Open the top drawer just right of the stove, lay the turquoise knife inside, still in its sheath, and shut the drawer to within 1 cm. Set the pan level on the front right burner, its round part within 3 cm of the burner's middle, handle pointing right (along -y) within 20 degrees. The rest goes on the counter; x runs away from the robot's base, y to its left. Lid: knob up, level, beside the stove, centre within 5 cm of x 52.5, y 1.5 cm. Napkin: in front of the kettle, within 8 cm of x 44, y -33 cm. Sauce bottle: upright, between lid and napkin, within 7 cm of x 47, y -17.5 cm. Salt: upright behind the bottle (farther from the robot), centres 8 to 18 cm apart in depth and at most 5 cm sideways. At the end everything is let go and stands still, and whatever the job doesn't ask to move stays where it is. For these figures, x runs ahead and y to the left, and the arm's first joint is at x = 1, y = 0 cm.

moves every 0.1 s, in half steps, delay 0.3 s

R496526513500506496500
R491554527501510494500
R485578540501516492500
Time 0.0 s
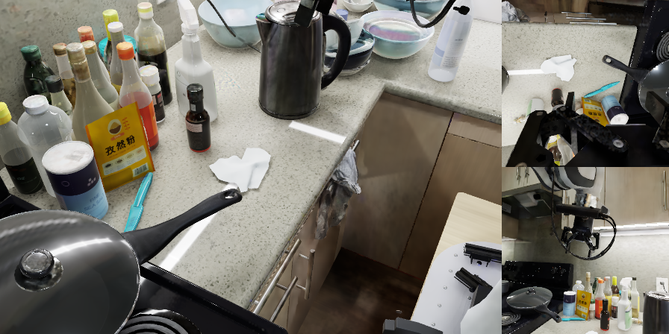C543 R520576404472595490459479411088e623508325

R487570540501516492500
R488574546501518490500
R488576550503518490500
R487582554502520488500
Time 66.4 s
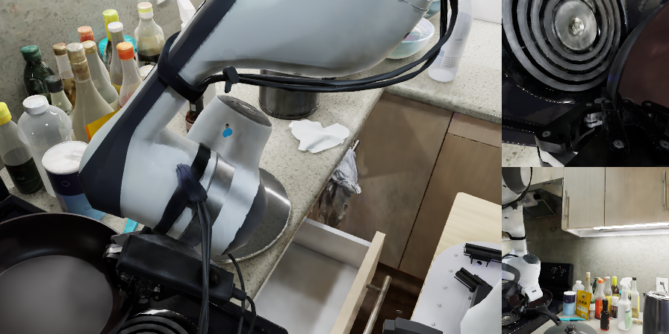C543 R455651338451585480413451502006e555514339

R506498501
R504498501
hold
hold
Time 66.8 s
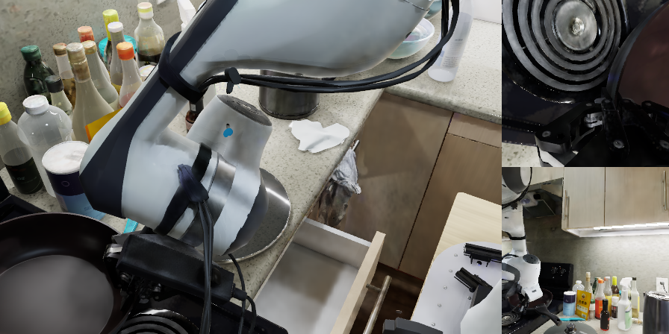C543 R455651338451585480413451503006e555514339

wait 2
R502484504501498496494
R506468501506498487494
R504452501506498483494
R509438493510502481494
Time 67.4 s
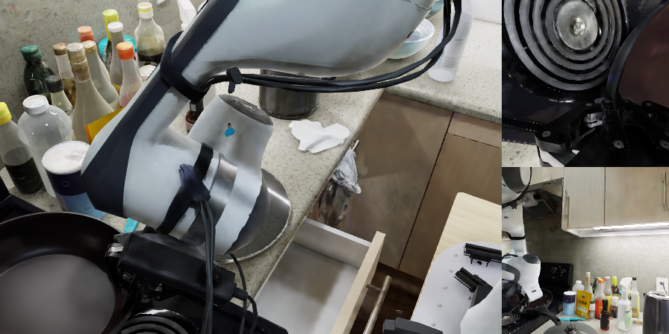C543 R456651339452585480413452503006e556513339

R532424484511494478494
R556412477511484478494
R575418472508474487494
R583428471504470498494
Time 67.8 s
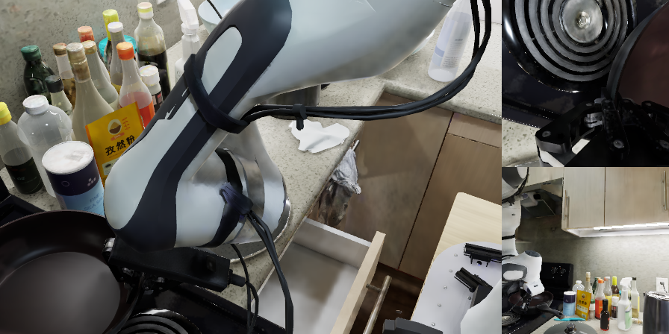C543 R459649340463592484407463498006e561511337

R568442477501472506494
R565458476501466508494
R563466472499462510494
R547468474499466510494
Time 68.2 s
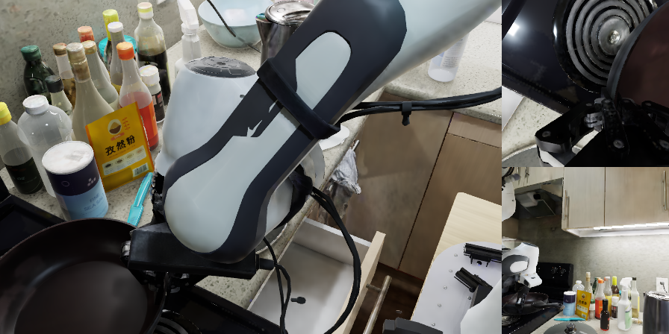C543 R473644336475595483405472486006e572506334

R539474473500468512494
R527476476500470512494
R517480478498472512494
R510480481498476512494
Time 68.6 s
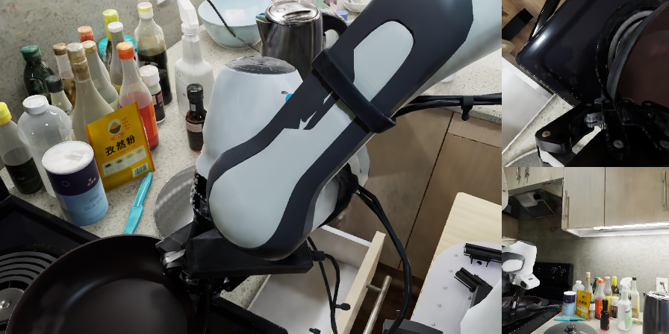C543 R485645333479595479408473471006e581504332

R494474485498482512494
R484482488498488512494
R478488489497490510494
R475492491497492510494
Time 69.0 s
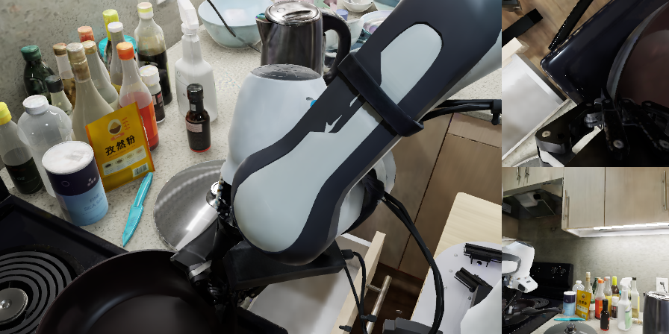C543 R492646331480595477412472461006e584504332

R473496493497494510494
R471502494499494510494
R471506494499494508494
R469508496501494508494
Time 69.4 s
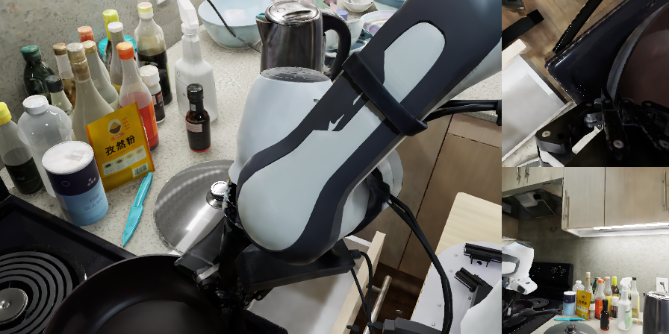C543 R493647330480595475413471460006e585503332

R469506496501496506494
R469504496501496506494
R469504496501496506494
R469502496501498506494
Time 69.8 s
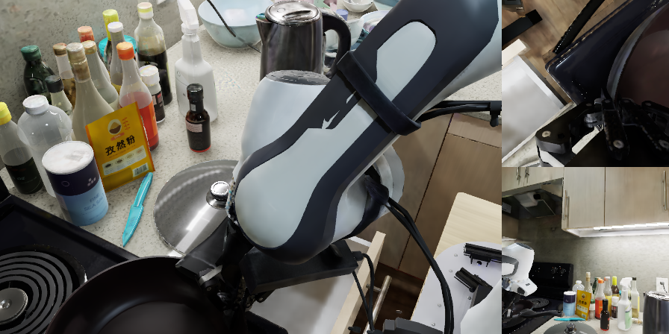C543 R494648330479594475414470459006e584504332

R469502496
R469502496
R471502496
R473500497
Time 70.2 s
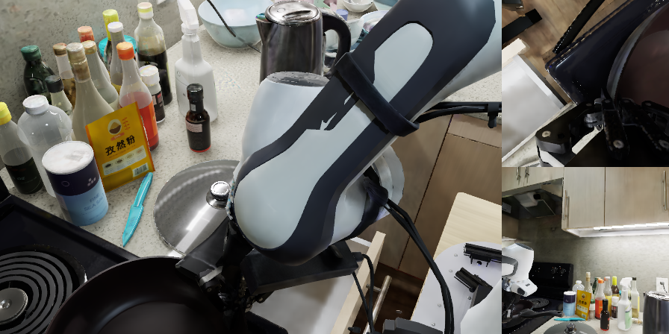C543 R493648330478594475414469459006e583504332

R482500500
R488500501
R496500502
hold
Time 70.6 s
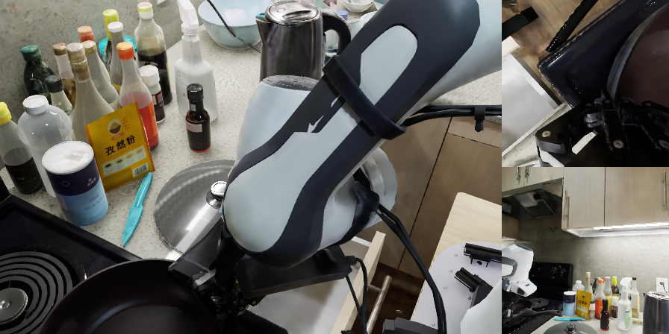C543 R490648329477594475415468458006e581504332

R504498503
R504498503
R504498503500500500528
R504498503500500500528
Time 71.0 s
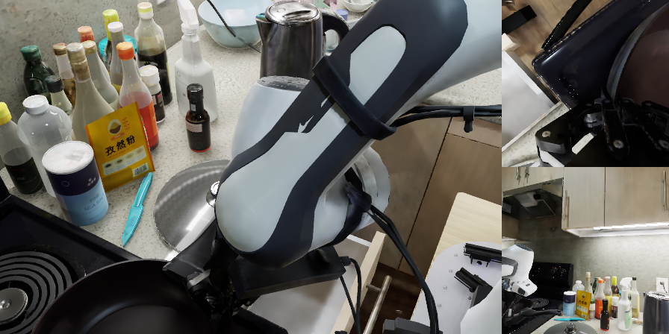C543 R489648329477594475415468458006e580504332

R504498501500500500527
R506500499500500498518
R506500497500498498509
R506500497
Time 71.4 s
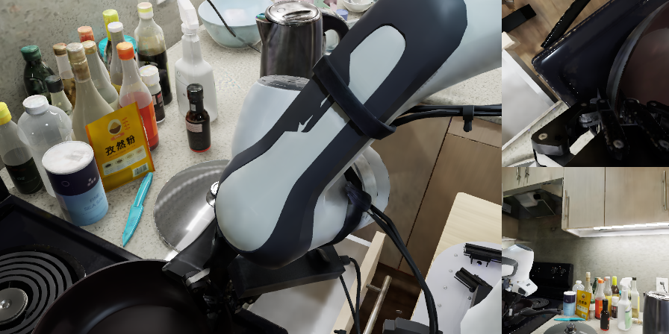C543 R489648330476594475415467458025e580504332

R506500497
R506500497
R506500497
R506500497
R506500497
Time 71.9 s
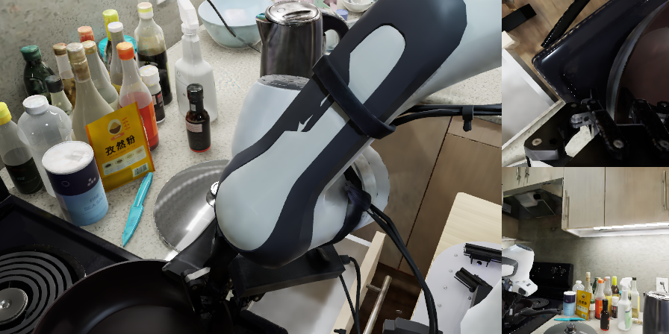C543 R489648330476594475416468457034e580504332

R506498497
R515454510
R523408523
R523374552
